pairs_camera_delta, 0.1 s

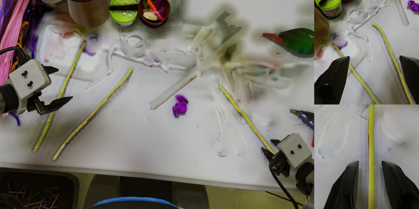R 271 101 777, -43 -41 80, 79 -60 12, 27. L -196 -40 655, 63 -26 74, 48 87 -10, 61. Camera 795, 4 -12 -99

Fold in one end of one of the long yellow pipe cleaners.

R: position x=-1 y=+2 z=+7 rotation rx=+0.1 ry=+0.4 rz=-0.2 grip=+1 | L: position x=+0 y=+0 z=+0 rotation rx=-0.1 ry=+0.0 rz=-0.1 grip=-1
